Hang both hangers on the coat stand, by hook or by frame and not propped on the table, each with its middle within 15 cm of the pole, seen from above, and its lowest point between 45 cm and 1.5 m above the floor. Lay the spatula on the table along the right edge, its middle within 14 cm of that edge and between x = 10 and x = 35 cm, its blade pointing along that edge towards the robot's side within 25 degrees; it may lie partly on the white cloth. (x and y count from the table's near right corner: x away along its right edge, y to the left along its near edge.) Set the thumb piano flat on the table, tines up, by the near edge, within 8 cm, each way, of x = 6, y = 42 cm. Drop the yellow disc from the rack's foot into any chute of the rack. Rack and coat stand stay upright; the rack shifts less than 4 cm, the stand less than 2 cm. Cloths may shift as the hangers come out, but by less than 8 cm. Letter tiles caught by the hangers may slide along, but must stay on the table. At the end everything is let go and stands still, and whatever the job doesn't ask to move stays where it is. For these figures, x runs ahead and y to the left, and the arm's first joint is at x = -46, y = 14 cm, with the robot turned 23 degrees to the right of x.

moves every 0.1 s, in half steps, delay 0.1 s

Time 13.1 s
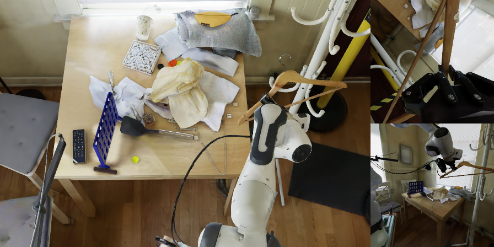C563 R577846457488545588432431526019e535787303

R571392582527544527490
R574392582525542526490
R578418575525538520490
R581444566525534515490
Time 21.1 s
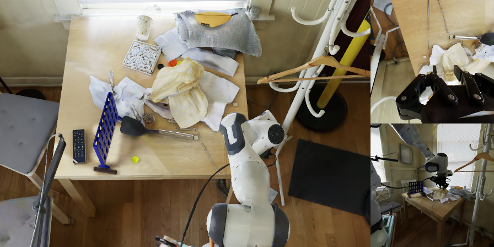C563 R549903445475586544404474495046e541789320

R449548526486474476495
R452544532488474478500
R448546536488474478495
R446548540486474479495
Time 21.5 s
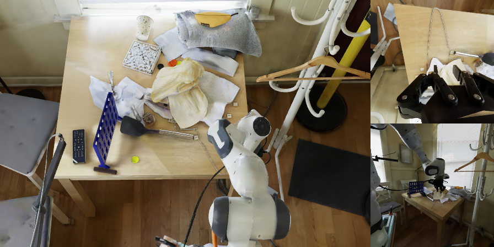C563 R543914443479593531403483485040e543791326

R448544542488474481500
R448548542488474481495
R448550539485472481495
R453546539485474481500
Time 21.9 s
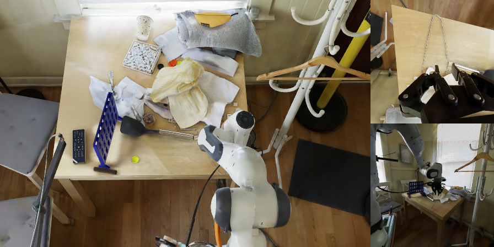C563 R535924442485597519404490475031e544794334

R452548537482474481495
R451552539482474481495
R455548540484476482500
R462550541487478482500
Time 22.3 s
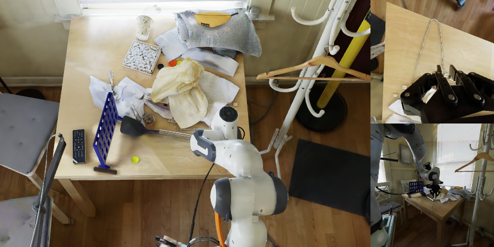C563 R528935441492599507407495464026e544799343

R471546544489482485500
R478540542492484488500
R485526543495488490500
R490518543501492493500
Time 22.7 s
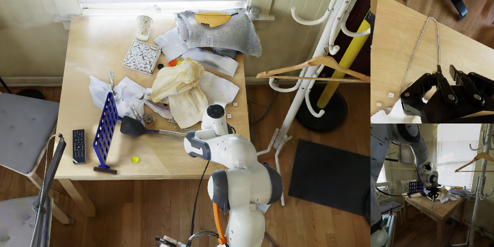C563 R523944440497600499409497458026e543804351

R496512543503494494500
R497508541504494496500
R496504543507496495500
R496502543507496495500
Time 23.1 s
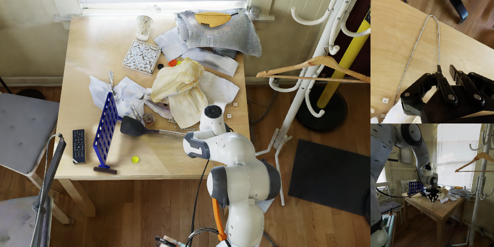C563 R524949440498600497410497457026e543807355

R495500544508496497500
R493502546508496497500
R492500547508496497500
R493496548510496498500
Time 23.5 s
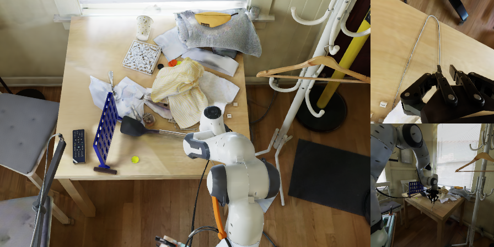C563 R524951440499600496410497457026e543808356

R493490548510496498500
R495486547511496497500
R495484547511496497500
R493484546511496497500
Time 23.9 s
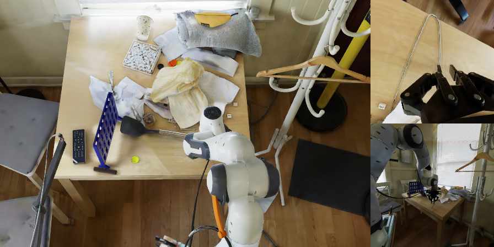C563 R524952441499600497410498457026e543809357

R493486537507496498500
R494492524
R496498513
hold
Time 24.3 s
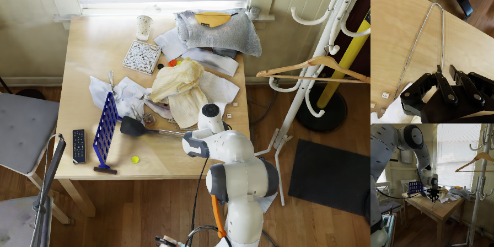C563 R523950446500600500411500455026e542809358

hold
R501500496
R501498496
R501498496
